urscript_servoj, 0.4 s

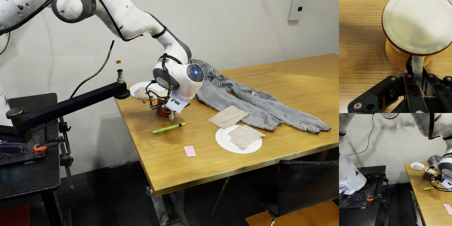R joints -2 60 -5 -83 49 124 47, 663 47 43, -5 58 -81, 100 4 -3, 13. Camera 281 -1011 779, 28 79 -55, 95 -33 1
servoj([-0.0384, 1.0417, -0.0856, -1.4504, 0.8618, 2.1639, 0.8134])
rq_move(217)

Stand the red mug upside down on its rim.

servoj([-0.0626, 1.0440, -0.0576, -1.4498, 0.8791, 2.1591, 0.7874])
rq_move(254)
